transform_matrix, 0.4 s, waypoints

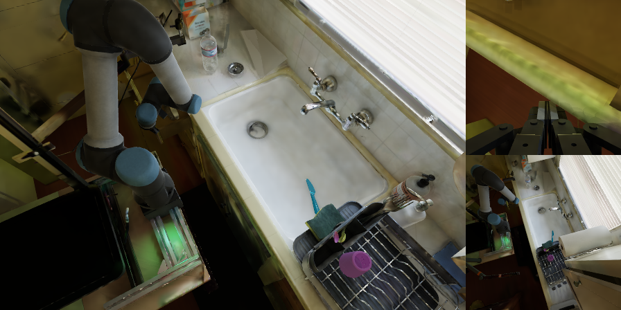R 81 378 90, -6 50 -86, 40 -78 -48, 1. Camera 80 -459 1121, 24 42 -87, 87 -49 0
matrix: 0.917 0.396 -0.057 0.081 0.369 -0.781 0.504 0.378 0.155 -0.483 -0.862 0.090; gripper: 0.001

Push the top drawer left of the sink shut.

matrix: 0.892 0.365 0.268 0.175 0.209 -0.857 0.471 0.382 0.402 -0.364 -0.840 0.090; gripper: 0.000
